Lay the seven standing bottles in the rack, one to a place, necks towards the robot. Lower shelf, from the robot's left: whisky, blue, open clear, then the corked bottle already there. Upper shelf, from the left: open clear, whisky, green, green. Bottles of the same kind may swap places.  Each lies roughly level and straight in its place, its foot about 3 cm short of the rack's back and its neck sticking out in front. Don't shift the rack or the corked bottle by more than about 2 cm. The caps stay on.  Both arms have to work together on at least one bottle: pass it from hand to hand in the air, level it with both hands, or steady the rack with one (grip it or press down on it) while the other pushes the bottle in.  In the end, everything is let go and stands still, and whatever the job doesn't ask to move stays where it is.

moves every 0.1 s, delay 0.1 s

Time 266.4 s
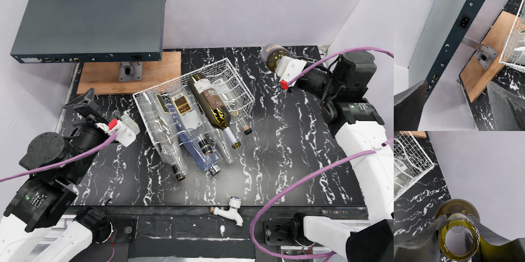C565 R555622356431523568528421554029 L447618322531510595548584476077

R482452463551478484490
R481455461552478484490
R481458460552478484490
R481465458552478485490
R481470457552478485490
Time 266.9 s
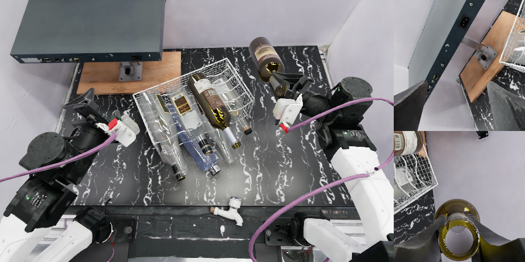C565 R549625343418513556508407535029 L447618322531510595548584476077

R486467467545483488490
R487468471542485489490
R489470474540487491490
R490478475540488491490
R490485475537488492490
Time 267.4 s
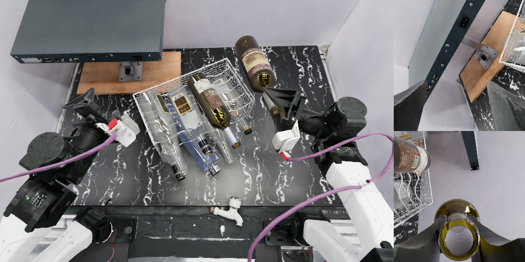C565 R544628332410508542497401513029 L447618322531510595548584476077

R491487478534488492490
R492487480533489493490
R493488482532490493490
R494491484531491494490
R495495487529492495490
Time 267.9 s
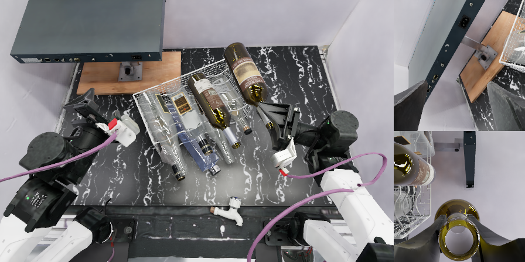C565 R541634325406507532493400500029 L447618322531510595548584476077

R495498490527492495490
R496501493525493496490
R497501495523494496490
R498499498522496497490
R499495500520497497490
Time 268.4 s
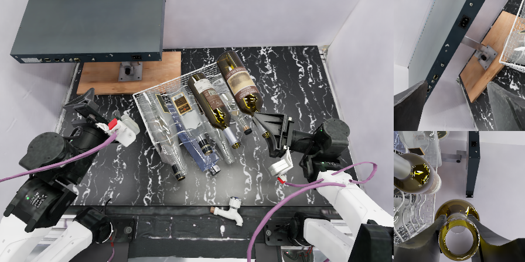C565 R540642322404506526492401493029 L447618322531510595548584476077

R500492501517498497490
R501491501514499498490
R501491501513499498490
R501493501511499498490
R501493501510499498490
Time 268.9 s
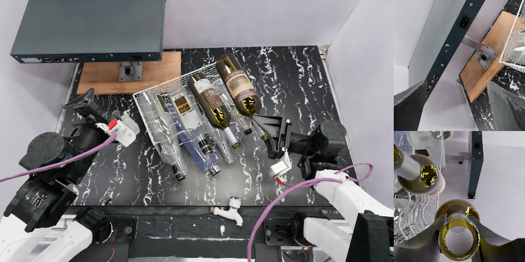C565 R540644322403507525491401493029 L447618322531510595548584476077

R501495501508499499490
R501495501508499499490
R501495502508499499490
R501495502507499499490
R501495502507500499490
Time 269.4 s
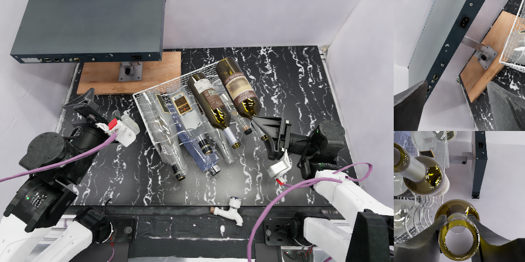C565 R540646322403507525492400497029 L447618322531510595548584476077

R501496501506500499490
R501497501506500499490
R501497502506500499490
R501495502507500499490
R501494503508500499490
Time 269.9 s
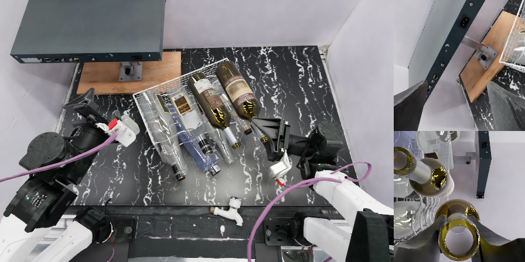C565 R540648321403508525492400501029 L447618322531510595548584476077

R501493503509500499490
R501492503510500498490
R501491503510500498490
R501490503511499498490
R501489504512500498490
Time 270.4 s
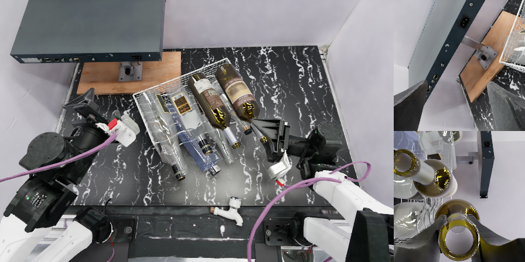C565 R540649321403508525492400503029 L447618322531510595548584476077

R501489504511500499490
R500489503509499499490
R500491503507499499490
R500493502504499500490
R499494501
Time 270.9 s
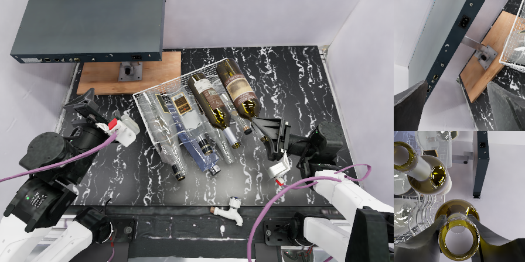C565 R540648322404508525491401495029 L447618322531510595548584476077

R499497500
hold
hold
hold
hold
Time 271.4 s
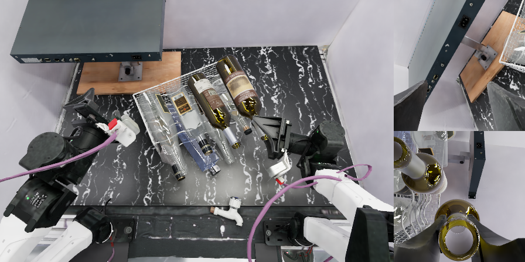C565 R540646322403507525491401492029 L447618322531510595548584476077

hold
hold
hold
hold
hold
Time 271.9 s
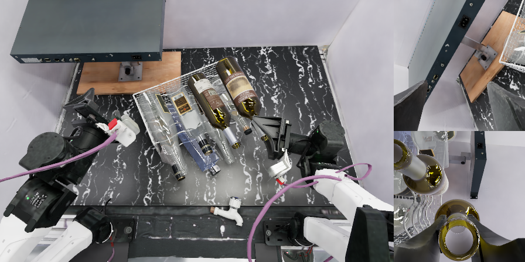C565 R540647322403507525491401494029 L447618322531510595548584476077

R499502500
R499503500501499499490
R498504501
R498505501502498499490
R497508503
R498512504
R498516507
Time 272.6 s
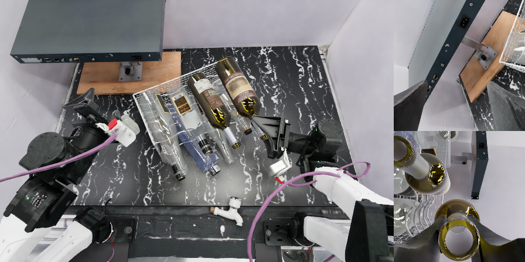C565 R540648323403507524491401495029 L447618322531510595548584476077

R499518509504500499490
R499518509505500499490
R498517508505500499490
R497513505505500499490
R497511504506500499490
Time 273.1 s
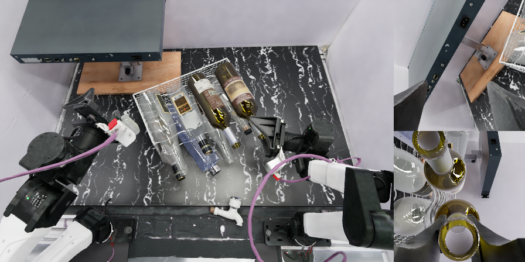C565 R540657327403508524492400498029 L447618322531510595548584476077

R496510503506500499490
R496510502505500499490
R496509501504500499490
R496508500502501499490
R497510499499501499490
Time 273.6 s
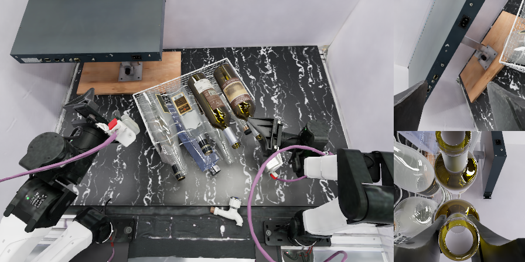C565 R540661329403507523492400496029 L447618322531510595548584476077

R498512498495501500490
R498512498494502500490
R498512497493502500490
R498512497493502500490
R499512496493502500490
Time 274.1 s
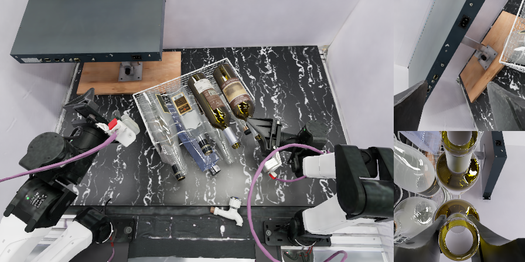C565 R540662329403507523491401495029 L447618322531510595548584476077

R499512496493502500490
R498508497496501500490
R498505497499501499490
R498504497
R498502498500501499490
R498503498500501499540
R498502498500501499540
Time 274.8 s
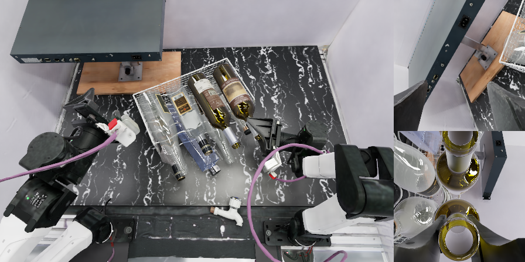C565 R540662329403507523491401494030 L447618322531510595548584476077

R498503498499501499538
R498513494490501500505
R498518493485501501500
R498518493485501501500
R499518493485501501500
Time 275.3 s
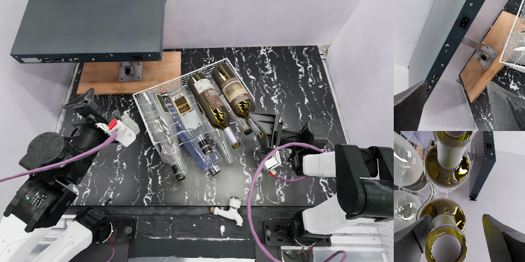C565 R539658330403506523489402481068 L447618322531510595548584476077

R499517494485502501500
R500517496485502501500
R500517498486501501500
R501515500488501501500
R501512501491501501500
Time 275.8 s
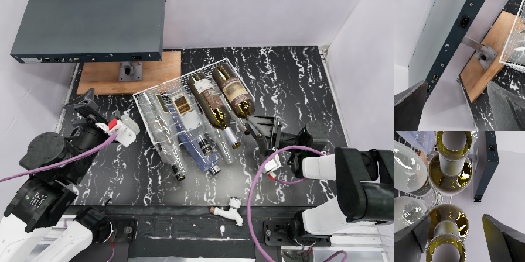C565 R539660328403507523490401487068 L447618322531510595548584476077

R501509501494501500500
R501507501496501500500
R501505501
R501502500
hold
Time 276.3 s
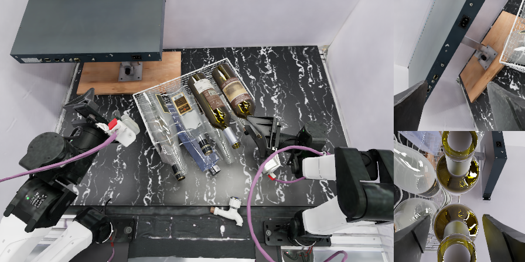C565 R539662328403508523491401494068 L447618322531510595548584476077

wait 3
R504499500502502500500
R508498501502504500500
R517497499502509500500
R527494500502514500500
R538494497501520500500
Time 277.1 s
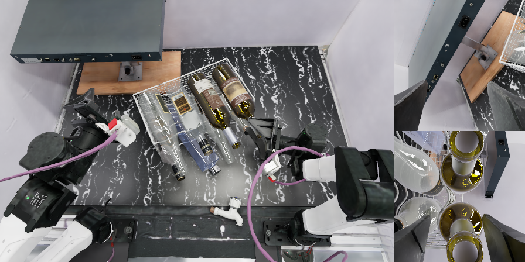C565 R542665327405509528490400498068 L447618322531510595548584476077

R544491496501523500500
R534489498502517500500
R530490504497516501484
R527491510492516501484
R527493510485519503487
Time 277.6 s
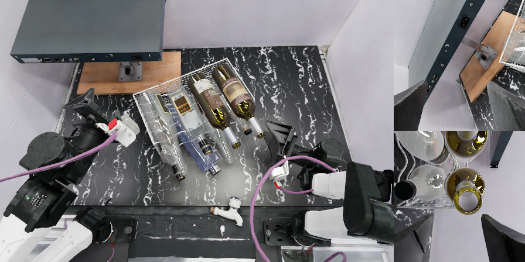C565 R555663325413510549490401503054 L447618322531510595548584476077

R525495510480520504500
R520499506476520505500
R518503504474521506500
R514503498474520506500
R510503494475519506500
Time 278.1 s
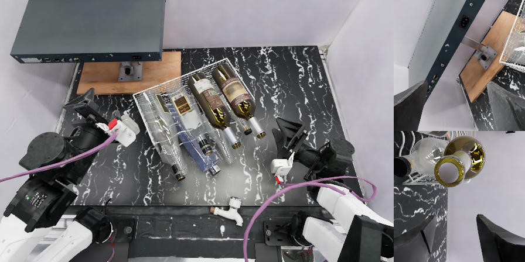C565 R561661326425518564495402521053 L447618322531510595548584476077

R505503491477516506500
R502501490480515506500
R501501491483513506500
R501499492486512505500
R501495493488512505500
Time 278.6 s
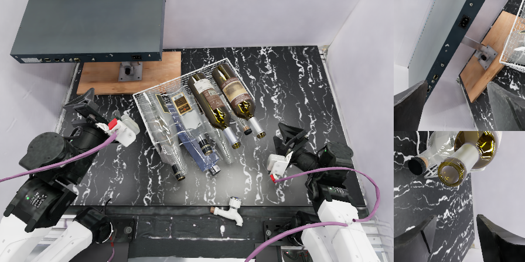C565 R561663321436530570506411544053 L447618322531510595548584476077

R500491494490511505500
R499488494491511505500
R499487494491512506500
R498486492490514507500
R498485491489516508500
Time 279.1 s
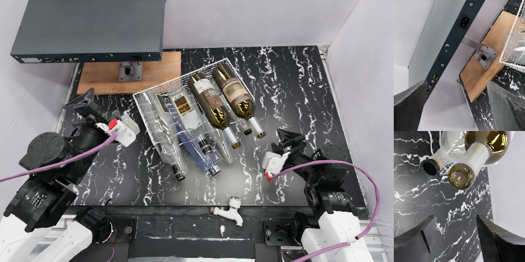C565 R559664317442538572515418556053 L447618322531510595548584476077

R494481488487519510500
R492478487485522512500
R486476485485524515500
R485475485485525517500
R483480486486526519500
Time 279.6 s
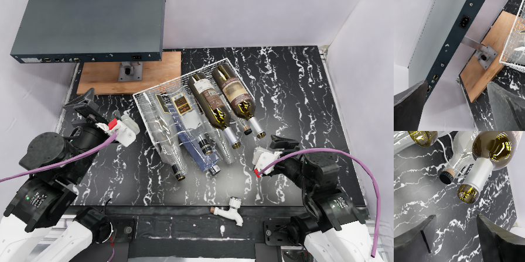C565 R552661311447546571529430566053 L447618322531510595548584476077

R481482488487527520500
R476489489487527522500
R472493491488527524500
R482491498493524520500
R482492498495523522500
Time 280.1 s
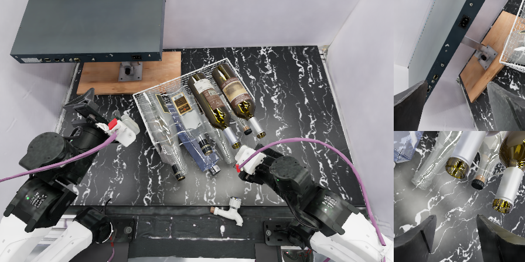C565 R539665302455557569551453572053 L447618322531510595548584476077

R478491497498522524500
R474492495499519524500
R470500491498517525500
R472505489498517526500
R473506489498516526500
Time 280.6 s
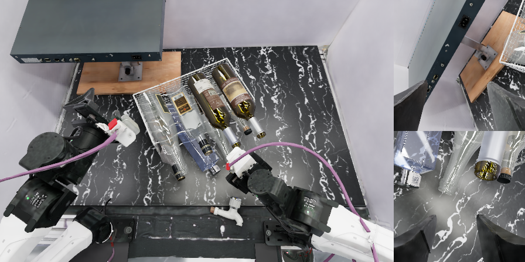C565 R533669297458556572567466566053 L447618322531510595548584476077

R473506488499514526500
R475503490500513526500
R477501491500512525500
R481495496501510521500
R482492500502509519500
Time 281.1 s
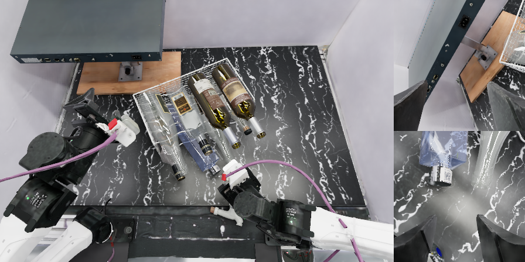C565 R526679289456552573577481561053 L447618322531510595548584476077

R483492501502508517500
R484495500502506515500
R486495500502505514500
R487492502502505513500
R488492503502504511500
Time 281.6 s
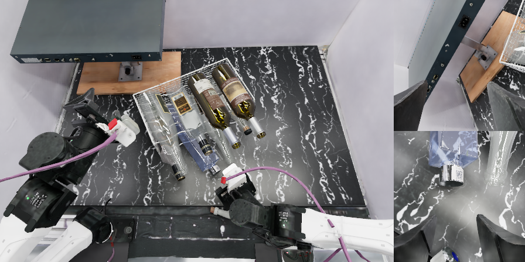C565 R523683288455550574580486558053 L447618322531510595548584476077

R489493504502503509500
R491495503502502507500
R492495503502502507500
R492492503502502507500
R491490503502502508500
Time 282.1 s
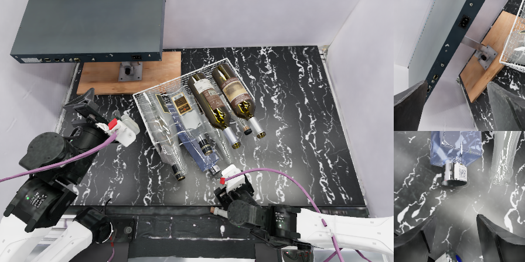C565 R523685288455550574581487558053 L447618322531510595548584476077

R492489503502502508500
R492489503502502508500
R493489503502502507500
R493489503502502507500
R493490503502502507500
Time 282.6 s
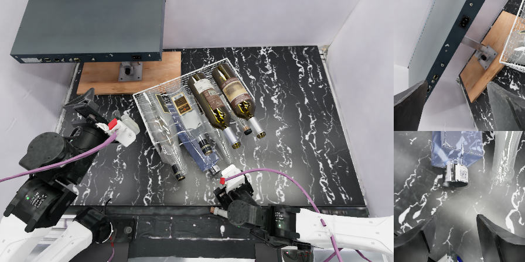C565 R522684288454549574581488558053 L447618322531510595548584476077

R495491503502502505500
R497494502502501503500
R499497501
hold
hold
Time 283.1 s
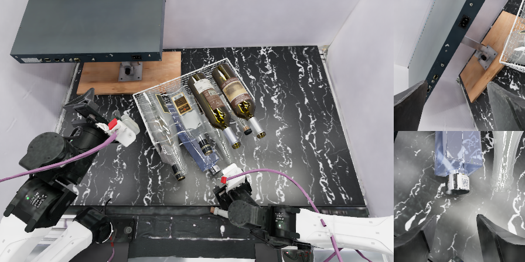C565 R520682288453545576582492556053 L447618322531510595548584476077

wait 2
R497501501500498500500
R493500502500497501500
R490504507501496502500
R488509511501496501500
R488512515500496500500
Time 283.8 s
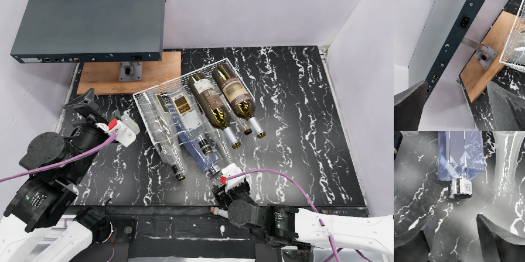C565 R519683290452543576582492556053 L447618322531510595548584476077

R486511516500496501500
R484507516500495502500
R483506515500495502500
R484506514500496502500
R484505514500496502500
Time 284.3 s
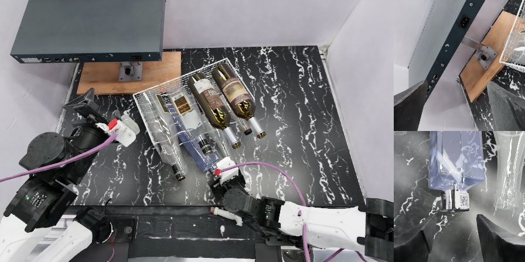C565 R517688296453545576582490556053 L447618322531510595548584476077

R486503512500497502500
R488501511500498502500
R488496508500498503491
R488494506500498503491
R488493505500497503493
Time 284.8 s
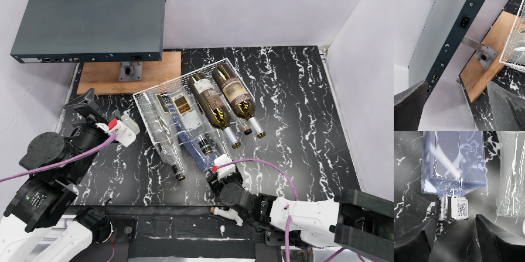C565 R517692298454546576582489556048 L447618322531510595548584476077

R489493504500497503500
R490494504500497503500
R490495504500498502500
R491495503500498502488
R494497502500498501488
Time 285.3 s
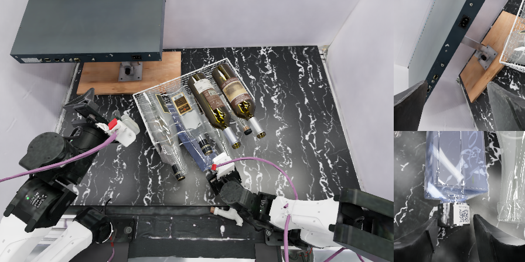C565 R514690300452545576582491557042 L447618322531510595548584476077

R498499500500499501491
hold
hold
hold
R501500500500500500467
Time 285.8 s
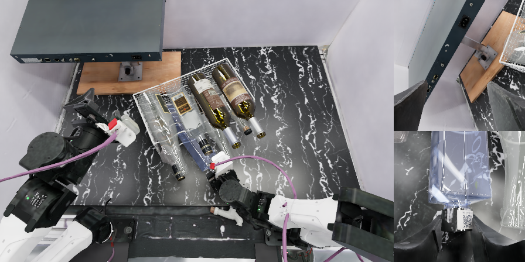C565 R514690300451544575581491558034 L447618322531510595548584476077

R500500500500500500467
R500500500500500500468
R500500500500500500468
R500500500500500500468
R501501500499503500490
R502502501499506499490
R500501500499509499490
R498501500498511499490
R497500499498512498490
